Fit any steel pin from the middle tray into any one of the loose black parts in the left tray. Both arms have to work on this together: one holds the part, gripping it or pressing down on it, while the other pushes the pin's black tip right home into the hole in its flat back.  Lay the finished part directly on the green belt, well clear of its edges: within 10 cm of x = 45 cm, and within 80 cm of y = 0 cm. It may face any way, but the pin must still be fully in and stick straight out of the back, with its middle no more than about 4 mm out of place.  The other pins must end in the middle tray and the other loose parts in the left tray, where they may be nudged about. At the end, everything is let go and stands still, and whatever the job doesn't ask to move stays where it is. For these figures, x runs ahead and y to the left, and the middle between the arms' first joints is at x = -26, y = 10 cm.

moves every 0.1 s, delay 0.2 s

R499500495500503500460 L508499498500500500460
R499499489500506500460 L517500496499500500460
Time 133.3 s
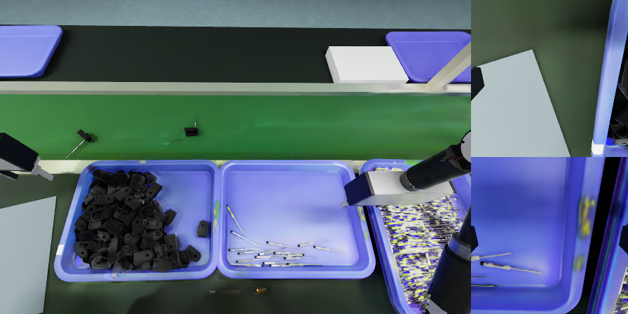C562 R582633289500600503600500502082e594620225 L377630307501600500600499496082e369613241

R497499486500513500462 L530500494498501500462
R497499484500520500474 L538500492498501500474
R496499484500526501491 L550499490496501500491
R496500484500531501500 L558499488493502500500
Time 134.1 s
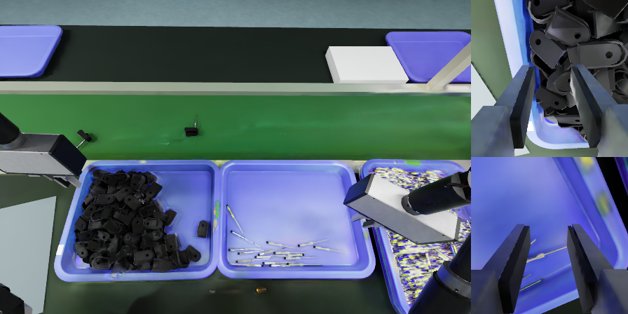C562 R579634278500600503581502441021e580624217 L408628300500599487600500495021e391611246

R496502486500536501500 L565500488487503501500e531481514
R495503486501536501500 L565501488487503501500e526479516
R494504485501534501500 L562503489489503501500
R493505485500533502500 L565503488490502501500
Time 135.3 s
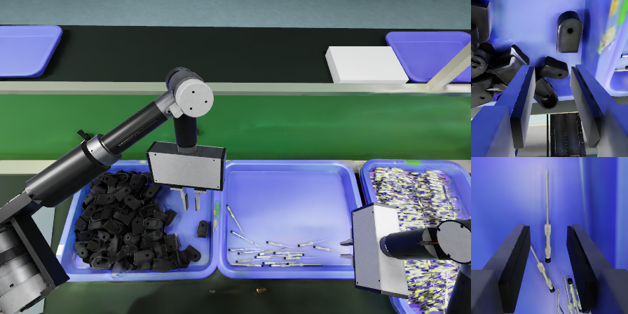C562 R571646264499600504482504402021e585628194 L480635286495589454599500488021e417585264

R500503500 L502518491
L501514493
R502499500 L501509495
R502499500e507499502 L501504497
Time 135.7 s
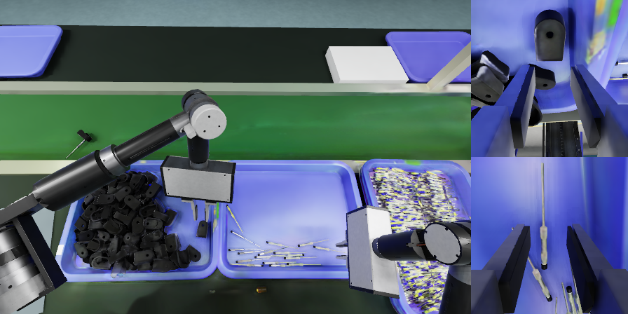C562 R570649264499600504482504402021e584628192 L483642282495589454599500488021e416585265

R502499500e507499502 L501502498
R502499500 L501502498
L501502498
hold
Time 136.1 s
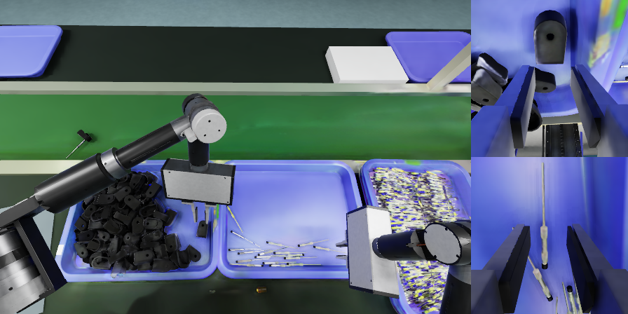C562 R570649264499600504482504402021e585628192 L483643282495589454599500488021e416586264

hold
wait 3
L500504498500500500487
L499509496500500500487
L499513493
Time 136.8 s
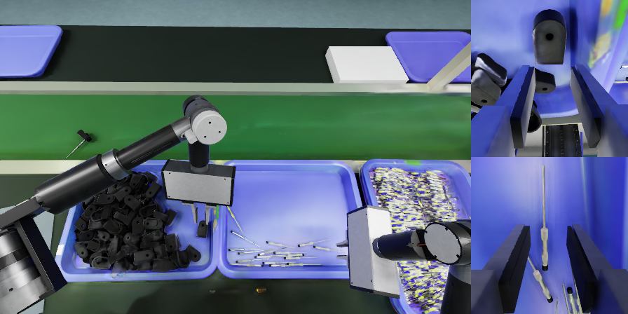C562 R571649264499600504482504402021e586628192 L483644281495589454599500488016e416587264

L498515492
L498514493
L499512494
L499509495
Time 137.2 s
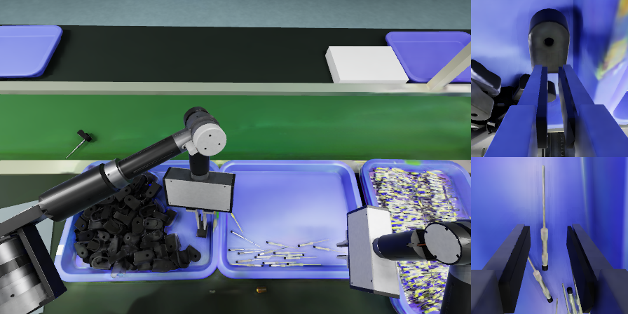C562 R571649264499600504482504402021e586628192 L483649279495589454599500488006e415590262

L499508497
L500507499
L500507499
L495504500
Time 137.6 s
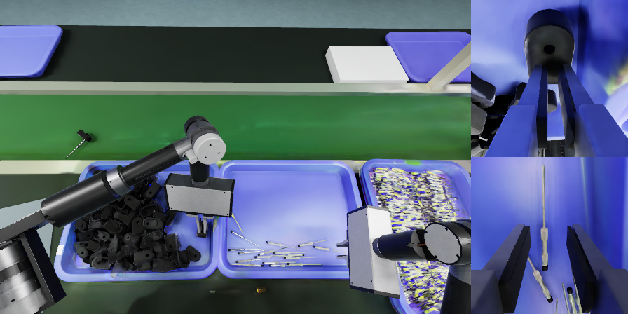C562 R571649264499600504482504402021e586628192 L483652277495589454599500488006e414592261

L491502502
L488502502
L485501502
L485502502
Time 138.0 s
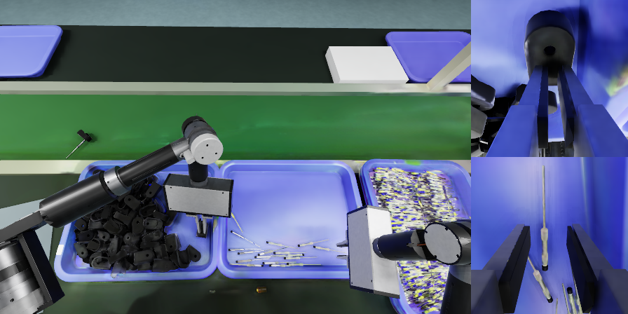C562 R571649264499600504482504402021e586628192 L482653277496589454599498488005e413592261

L488502502
L500500500500500500500
L500500500500500500500
L500502500
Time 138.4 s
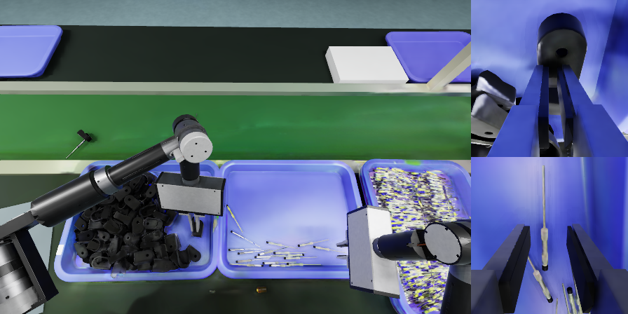C562 R571649264499600504482504402021e586628192 L478653278496589454599499488005e409594261

L501502500
hold
hold
hold
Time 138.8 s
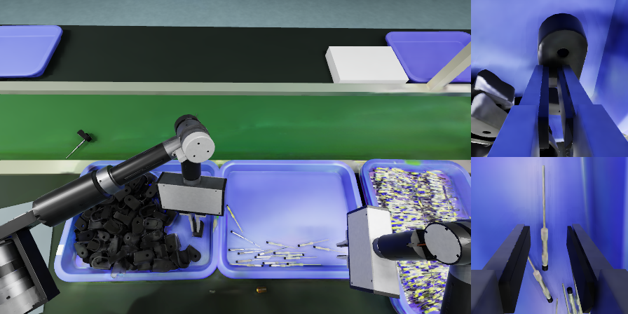C562 R571649264499600504482504402021e586628192 L478653278495589454599499488005e410593261

L500498500
L500496500499500501500
L502495506500500501535
L505494512500500500535
L506494512500500500511
L505495510
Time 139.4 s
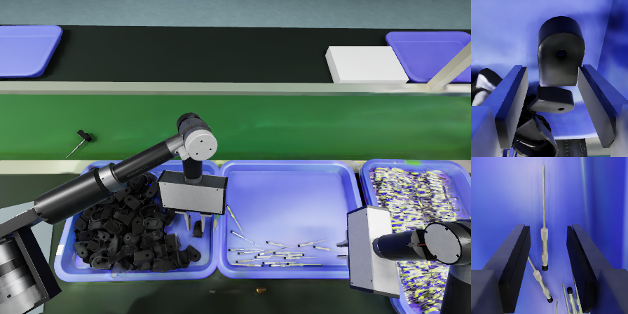C562 R571649264499600504482504402021e586628192 L479652279494588454599500488035e412591262

L503497506
L501499502
hold
hold
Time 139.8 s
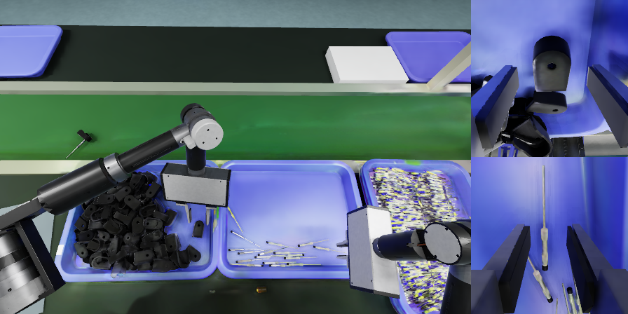C562 R571649264499600504482504402021e586628192 L480650283494588454599501488040e414588264

R499504501 L499501499
R497509502 L499503497
R496512502 L499507496
R496514501500499500500 L499509495
R496514500 L499509495
